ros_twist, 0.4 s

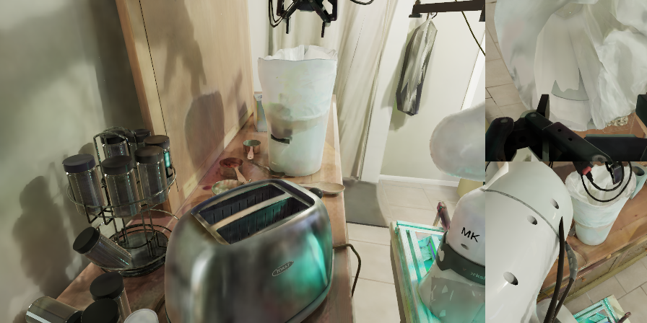R 377 -338 379, 5 -36 -93, 99 -11 9, 87. Camera 272 532 426, 28 -86 -43, -95 -30 -2

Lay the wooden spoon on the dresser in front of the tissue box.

twist: {linear: {x: -0.031, y: 0.114, z: 0.009}, angular: {x: 0.00, y: -0.14, z: -0.26}}
gripper: {position: 0.081}
